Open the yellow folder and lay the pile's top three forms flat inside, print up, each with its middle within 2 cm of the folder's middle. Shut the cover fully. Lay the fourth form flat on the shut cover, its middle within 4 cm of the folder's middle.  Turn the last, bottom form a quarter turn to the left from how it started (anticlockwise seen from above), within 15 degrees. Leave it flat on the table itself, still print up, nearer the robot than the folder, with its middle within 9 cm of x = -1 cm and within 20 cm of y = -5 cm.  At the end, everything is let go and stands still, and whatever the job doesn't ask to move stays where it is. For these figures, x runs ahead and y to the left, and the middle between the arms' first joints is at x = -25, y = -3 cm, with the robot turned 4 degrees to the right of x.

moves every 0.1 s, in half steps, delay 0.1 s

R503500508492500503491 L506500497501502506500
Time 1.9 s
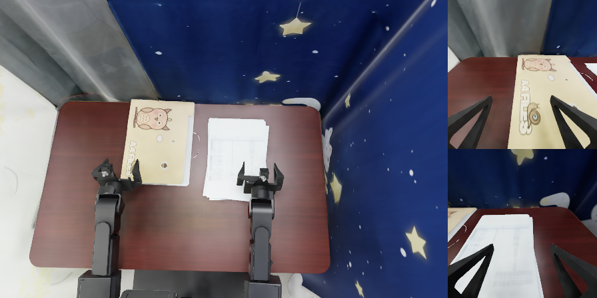C574 R531751309504536593600502495099e537748190 L416752312503538593600500497099e401748192

R508502515483500504491 L505498495503504512500
R516490536479498508476 L511498491502506514500
R524484549473498509482 L512498487502506516500
R536484555471502509471 L521500480501508526494
R534494552467502510481 L529500477502512534494
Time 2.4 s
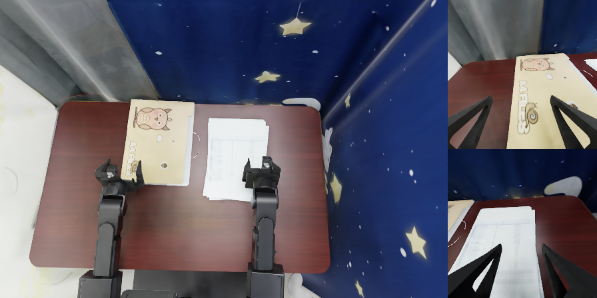C574 R532752314498559581600508496062e540747200 L419751311501536593599513494097e401748192

R530504552467500510471 L537498474504516535492
R536508555467502508483 L536498472503516539500
R529530544477502505488 L538498470503516539493
R517548538490502503500 L542498471506516537500
R510546513492502501500 L540500471505516539494
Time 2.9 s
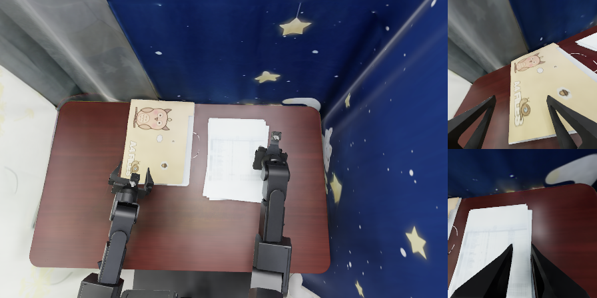C574 R537755323494574567599513494031e543744216 L428750306502533594590542484086e398747190

R507526505 L538502470503516539500
R503500506 L538498472503516539494
R503496506 L538496472503516539495
R503496506 L540498473504516537493
R503496506 L538498472504514537500
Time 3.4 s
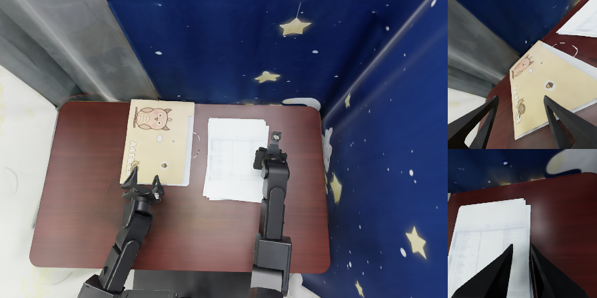C574 R537760324494576564599514493031e543744217 L438748301503529596568570477076e395746190

R503496506 L538500472503514539494
R503496504 L540498473503516539500
R504498502 L539498475503516539494
L539492479506516537500
L541490481508516537493
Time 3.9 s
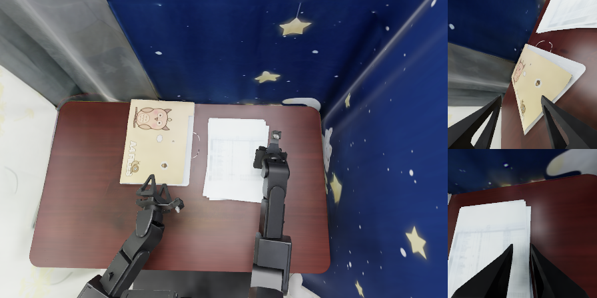C574 R537760324494576564599514493031e543744217 L449749294505529596537588471067e393746192

L538484485510516537495
L540490489508516537494
L539496491508516537500
L530510500507512525500
L517522506505506513500
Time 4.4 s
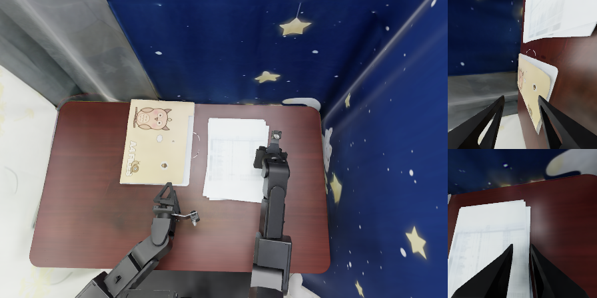C574 R537760324494576564599514493031e543744217 L460749288509527596505596472058e392746197

L505532509503502512500
L501524508501502510500
L501514512
L500512514
L500514514
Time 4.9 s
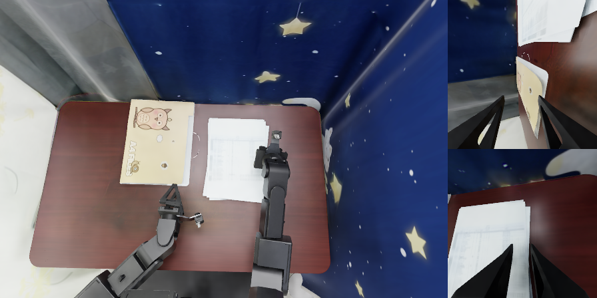C574 R538760324494576564599514493031e543744217 L462754288509527596500596473058e392746199

L501516512
L501514512
L503512512
L503508512
L503500512
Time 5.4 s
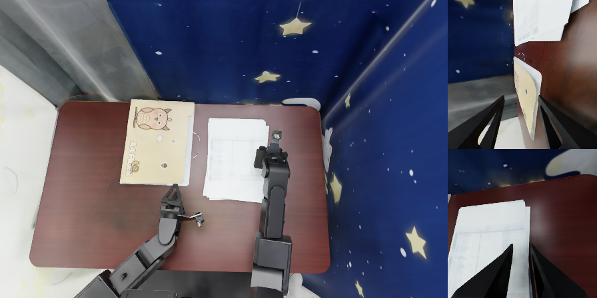C574 R538760324494576564599514493031e543744217 L462758289509528596499596472058e392746199

L503494510
L503494510
L503494510
L503494510
L501496508
L500498504
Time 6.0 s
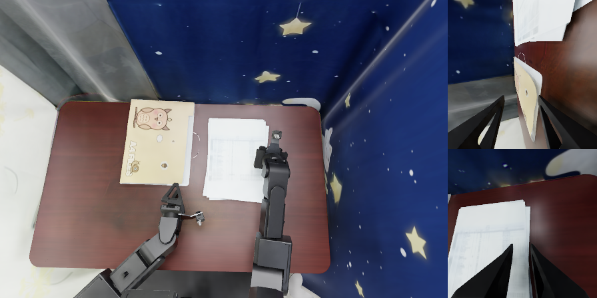C574 R538760324494576564599514493031e543744217 L462758290509527596498596473058e393746200

hold
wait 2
R500512500 L499504506
R502522498 L497508512
R503522494 L497508510
R503524492 L497508508
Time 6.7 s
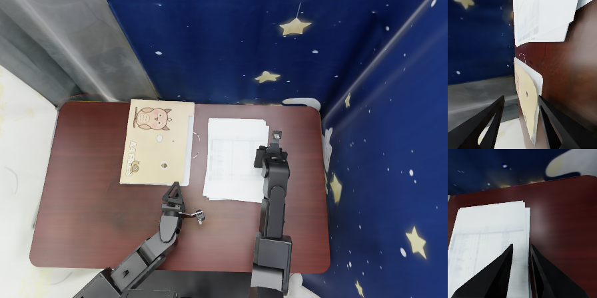C574 R538761325494575565599514493031e543744217 L462759291510526596498596474058e393746201

R503526492 L497506506
R501532488 L497506508
R501526488 L497504506
R500526486 L497504506
R500528486 L497504506
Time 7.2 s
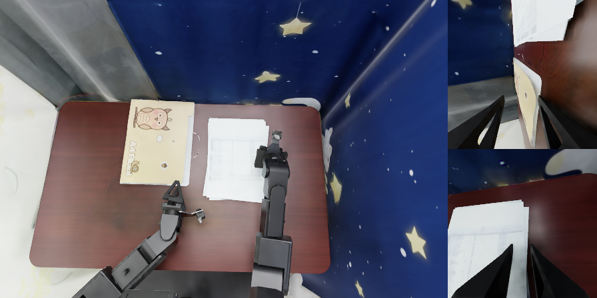C574 R539763326494575566599513493031e544744217 L462760292510526596497596474058e393746202

R498530486 L499504508
R498532484 L499504508
R498528484 L500502504
R496524481
R496522483496500502495
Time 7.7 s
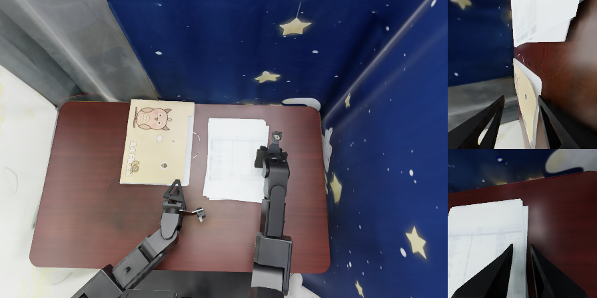C574 R539765326494575566599513493031e544744217 L463761293510526596497597474058e393746203

R496524483496500502495
R496522483496500502494
R496522483496500502494
R496520483496500502494
R496522483496500502494
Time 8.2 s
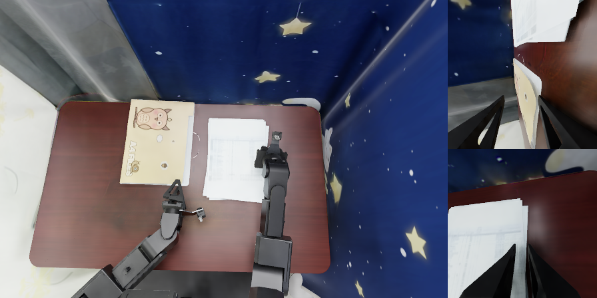C574 R539765326495575566599513493021e544744217 L463761293510526596497597474058e393746203

R495516487496500502494
R497508494498500502494
R498500500500500500495
R498500500500500500495
R498500500500500500495
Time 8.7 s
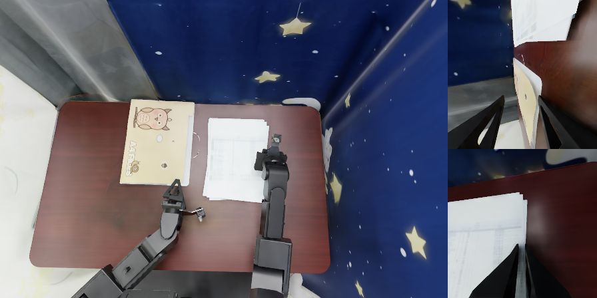C574 R539768324494576565599514493010e544744216 L463761293510526596497597474058e393746203

R498500500500500500495
R498500500500500500495
R498500500500500500495
R498500500500500500507
hold
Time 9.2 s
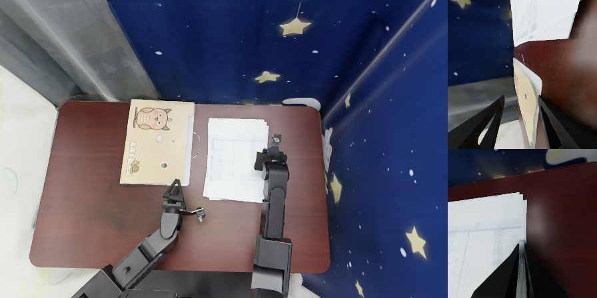C574 R539768324494576565599514493009e544744216 L462761293510526596497597474058e393746203

hold
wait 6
L498502504
L495504507
L493506511
L492508513
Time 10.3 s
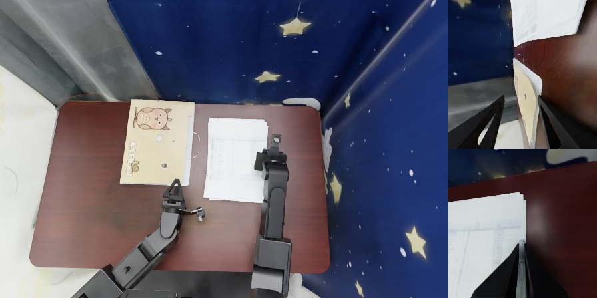C574 R539768324494576565599514493009e543744216 L462761294510526596498596474058e393746203

L494504519
L495500526
L494500530
L497502528
L499500528
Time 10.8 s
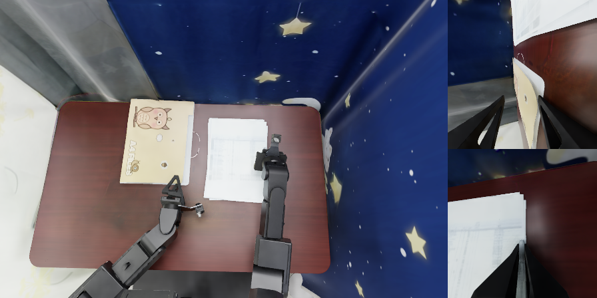C574 R539768324494576565599514493009e543744216 L462761297510526596498597474057e394746205

L501500528
L498498520502498498495
L497496510505498495495
L496490500507498489494
L495490495508498485494
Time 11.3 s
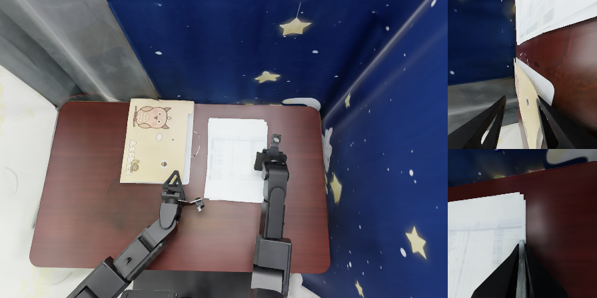C574 R539768324494576565599514493009e543744216 L461760301510523597502597477052e394746207

L491490491506498481494
L490496485504500480494
L490496485506500483494
L490494487506498483494
L489502489503498488494
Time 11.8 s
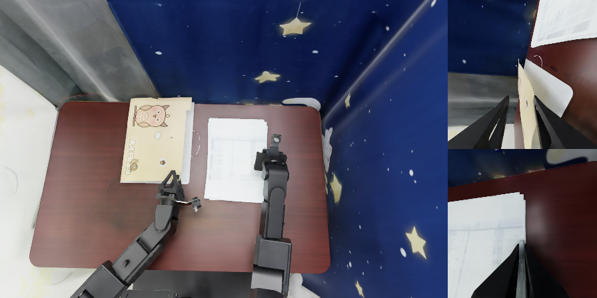C574 R539768324494576565599514493009e543744216 L460754301513512598520597485040e394746204

L491508489501498494494
L491496491499500490494
L489482493500500482494
L479456493503498474494
L471440492502498466494
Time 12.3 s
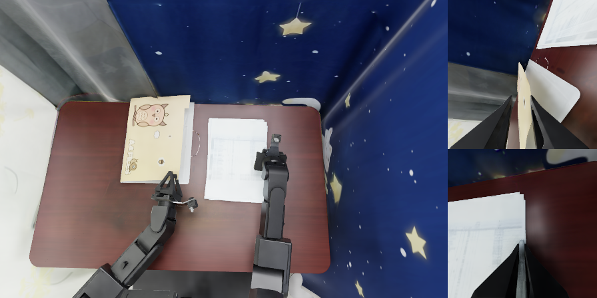C574 R539768324494576565599514493009e543744216 L458751301513509599533593487029e394746202

L461430493504498464494
L454430494506498465494
R496482500 L444436493504496464494
R494462499 L440440493502496464494
R492444503 L438442492502498466494
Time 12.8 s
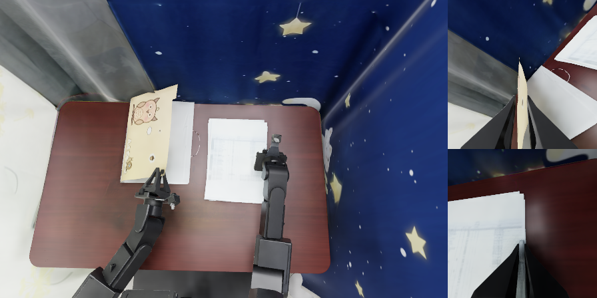C574 R538767323494577563599514492009e543744216 L450736301513504599564576488018e391745198

R491432509506500499500 L434444494502498466494
R486420514508500499500 L430448495502498466495
R481408520508498499500 L428452495502498466495
R472396529510498499500 L432462496501500472495
R468394532510500497500 L436470494501500476495
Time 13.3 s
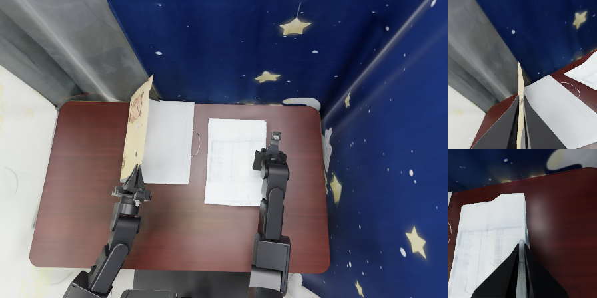C574 R536754322494579561599515491009e541744219 L434723302513499599588546488003e384743193

R464410530510498499500 L448478494500498482500
R462412528510496499500 L450484494498498482500
R467410524508498499500 L446486493499500476500
R467412526508498499500 L446488493500500482507
R462410530510498497500e499476558 L442492493500500480500
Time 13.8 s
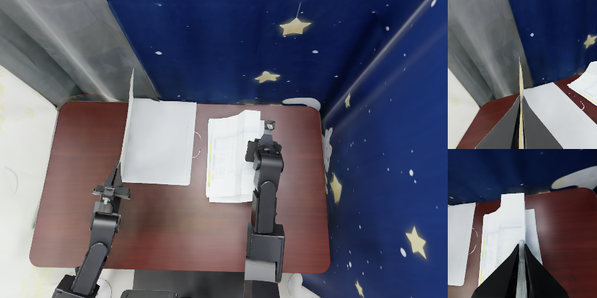C574 R528741325493578562599515492009e538742227 L423718302513497599596526488002e379740191

R458414529508498497500e499474560 L438492496499500476500
R463422526509496495500 L444496495498498484500
R462426532508498499500 L444498495498498484500
R446432532506496499500 L440502497497500475500
R448440532506496499500 L446502497498500484500
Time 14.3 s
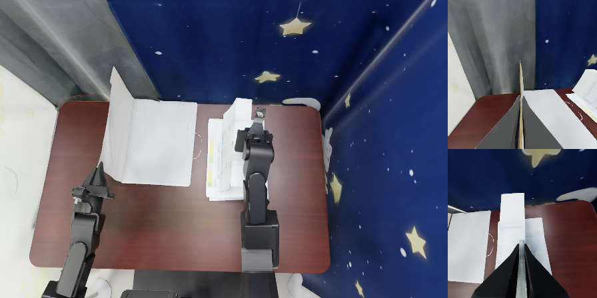C574 R519727330493577563599515492009e536738238 L410716302512495599599501488003e374737186

R448446534506496499500e491470553 L444508499498498484500
R449458534502496498500e505462557 L442514499497500475500
R454464533500494496500 L446514499498498486500
R466462532502496496500 L458514499497498494500
R471468527501496494500 L472512499497500494500
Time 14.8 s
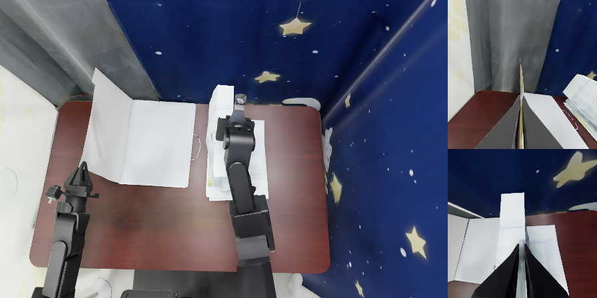C574 R506718336491576565599516495009e533732249 L399717303510493599597481489003e371734182

R471470527e536450551 L476510497498500496500
R485468526503496490500 L478510497498500496500
R490480519 L484510498
R484484514 L490506497
R480482514 L492506497
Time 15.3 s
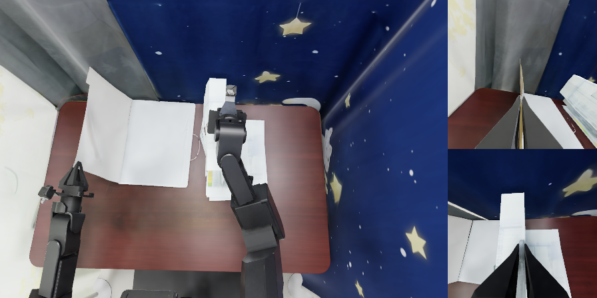C574 R501714339491576564599514497009e537725256 L395718303510493599596474489003e370733181

R480476516 L494506497
R482476516 L494504497
R486478514 L494504497
R486482514e509474523 L496504498
R488480513 L498504498
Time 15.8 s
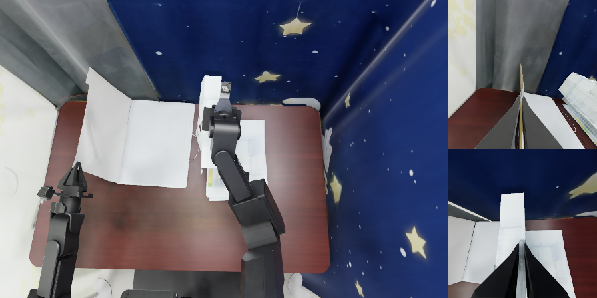C574 R496713341490576564599515497009e537722259 L394718303510493599596475489003e369733181

R501482512
R509486511
R507488509
R507488509
R507488509
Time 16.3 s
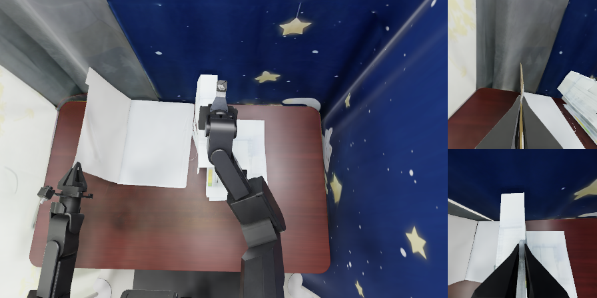C574 R495712341490576564599515498009e537721261 L394718302510493599596476489003e369732181

R507490507
R505496505
hold
hold
hold
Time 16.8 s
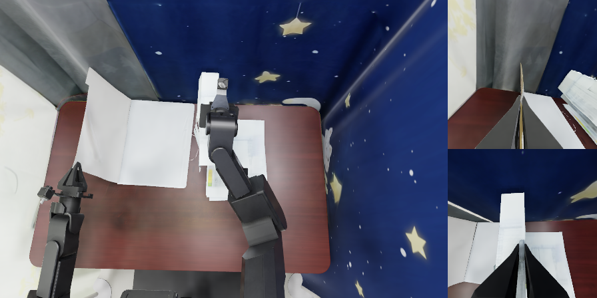C574 R496710342491576564599514498009e537720262 L394718302510493599596476489003e369732181

hold
hold
hold
hold
hold
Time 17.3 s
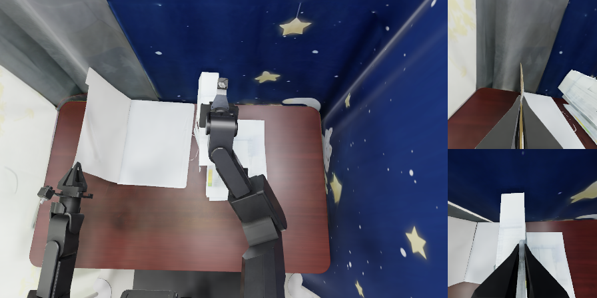C574 R496710342491576564599514498009e537720262 L394718302510493599596476489003e369732181

hold
hold
hold
hold
hold
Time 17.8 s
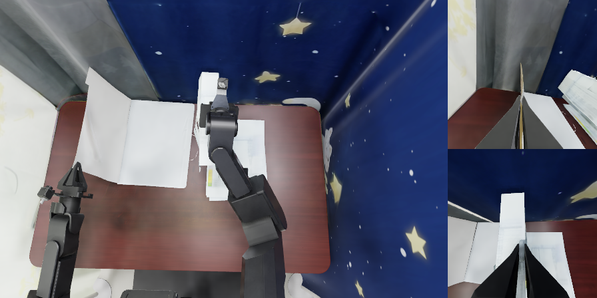C574 R496710342491576564599514498009e538719262 L394718302510493599596476489003e369732181

hold
hold
hold
hold
hold
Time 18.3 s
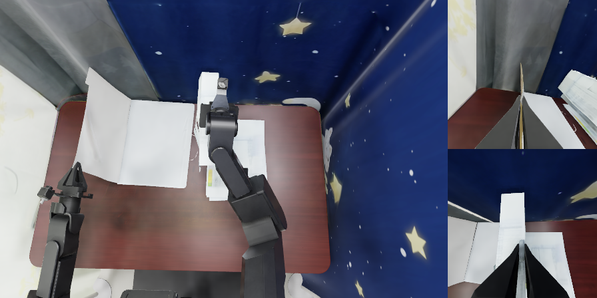C574 R496710342491576564599514498009e538719262 L394718302510493599596476489003e369732181

hold
hold
hold
hold
hold
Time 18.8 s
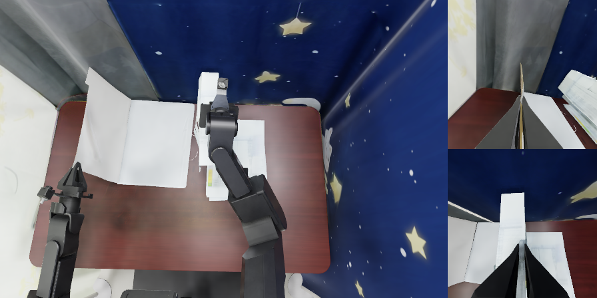C574 R496710342491576564599514498009e538719262 L394718302510493599596476489003e369732181

hold
hold
hold
hold
hold
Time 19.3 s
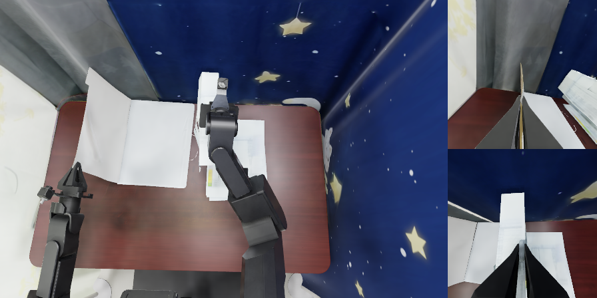C574 R496710342491576564599514498009e538719262 L394718302510493599596476489003e369732181

hold
hold
hold
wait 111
R480496500
R458492499
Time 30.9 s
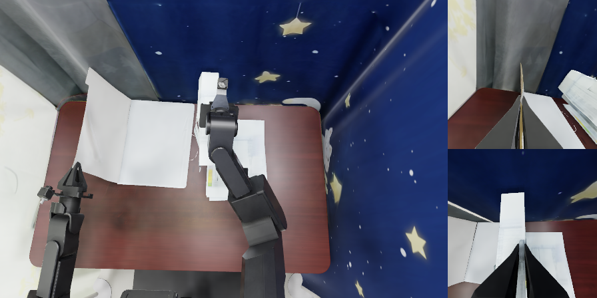C574 R495710342491576564599515497009e537718263 L394718302510493599596476489003e369732181

R434488500
R417486500
R415488500
R416488498e465454540
R420488498498500500500e463452540
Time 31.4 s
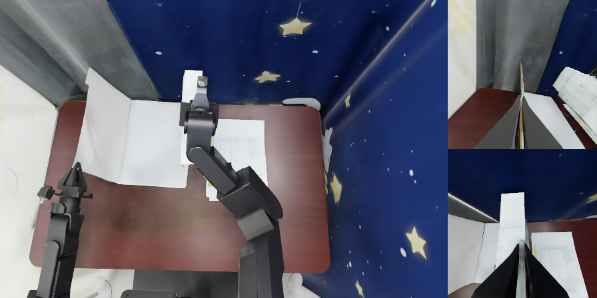C574 R481708342491576565599515497009e532712269 L394718302510493599596476489003e369732181

R419486500
R439492501
R438496496
R437494500500502500500e457462523
R417486500e444448529
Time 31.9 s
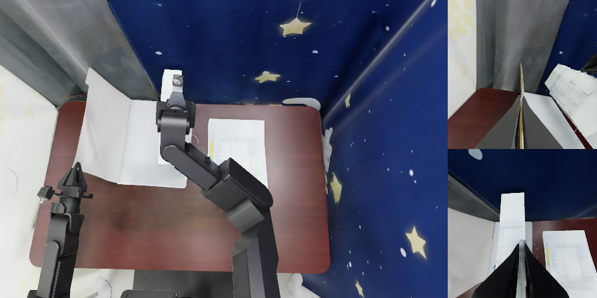C574 R466706342491576564599515495009e524705275 L394718302510493599596476489003e369732181

R436484498
R489512495500500498500
R533540494e539506497
R559552493e567514492
R570550488
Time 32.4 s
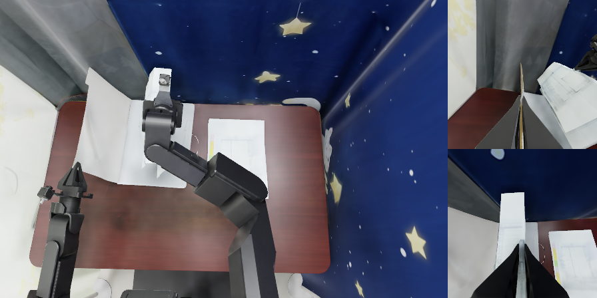C574 R464708343494576565599513494009e522700278 L394718302510493599596476489003e369732181

R542534483
R533544480496496503500
R536548482498496504500e551524478
R542546485e555516480
R554550488
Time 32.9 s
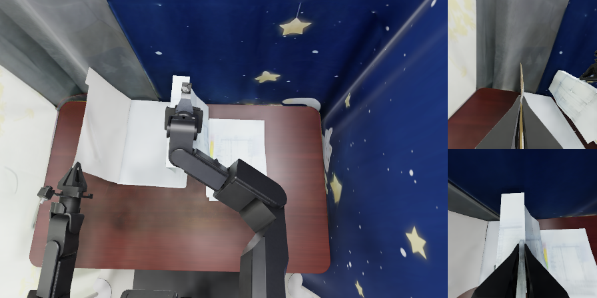C574 R474716342493576565599514494009e534704274 L394718302510493599596476489002e369732181

R538558483
R529562477496496503500
R540558483
R546554487
R542552485
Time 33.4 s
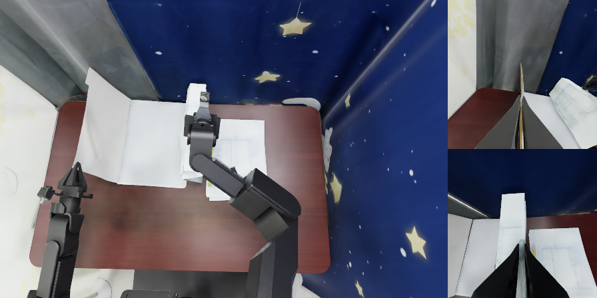C574 R485727341494575566599512495009e544710268 L394718302510493599596476489002e369732181

R542560483e537530460
R540558485
R540552485
R540558483
R540562487
